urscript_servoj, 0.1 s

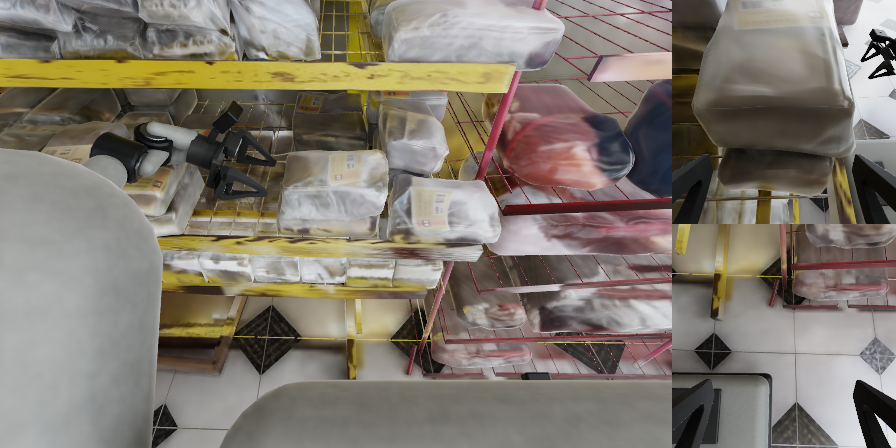R joints 59 67 5 -127 45 7 19, 236 -281 -216, 62 0 -79, 1 -100 0, 89. L joints -29 45 -18 -77 27 -5 -90, 555 194 114, -4 -90 -43, -100 4 2, 88. Torso joints 644. Base. Camera 64 61 505, 69 0 -73, 0 -100 0
servoj([1.0364, 1.1652, 0.0874, -2.2165, 0.7874, 0.1219, 0.3402]) # right
rq_move(3) # right
servoj([-0.5072, 0.7874, -0.3081, -1.3399, 0.4796, -0.0929, -1.5699]) # left
rq_move(5) # left
set_torso([0.644])
set_base([0.000, 0.000, 0.0000])

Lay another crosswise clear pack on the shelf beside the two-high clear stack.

servoj([-0.5075, 0.7874, -0.3081, -1.3387, 0.4824, -0.0967, -1.5699]) # left
rq_move(0) # left
set_base([0.000, 0.000, 0.0001])
